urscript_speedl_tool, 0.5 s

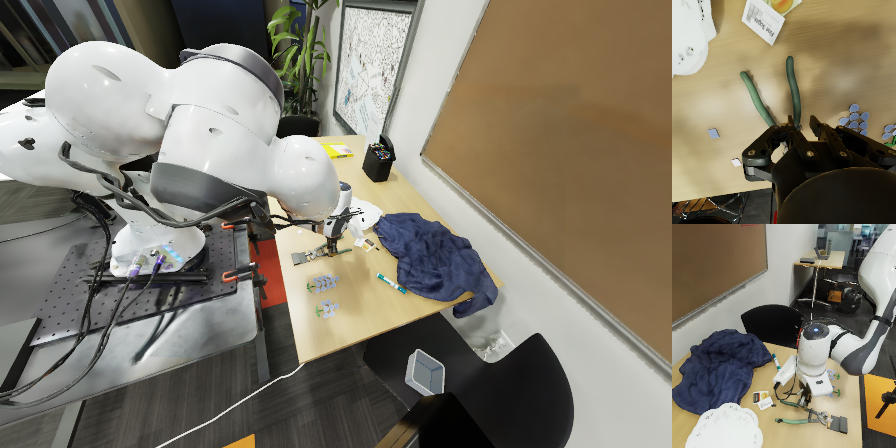R 49 718 513, -1 100 -1, 14 -1 -99, 36. Camera 754, 7 73 68, 99 -10 0

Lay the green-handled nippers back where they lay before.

speedl(in_tool([-0.001, 0.000, 0.000, 0.00, 0.00, 0.00]), a=5)
rq_move(149)
